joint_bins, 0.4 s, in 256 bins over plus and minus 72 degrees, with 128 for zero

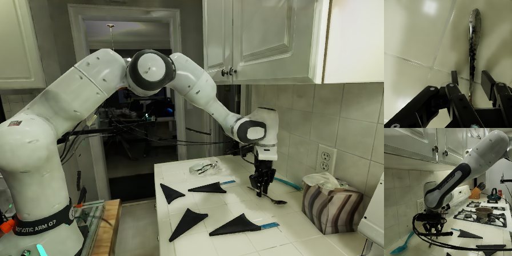R joints 18 50 -14 -83 13 132 72, 709 91 18, -1 0 -100, 94 33 -1, 36. Camera 282 -526 462, 22 95 -23, 97 -24 -4

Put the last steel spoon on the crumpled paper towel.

128 128 128 128 128 128 128 100
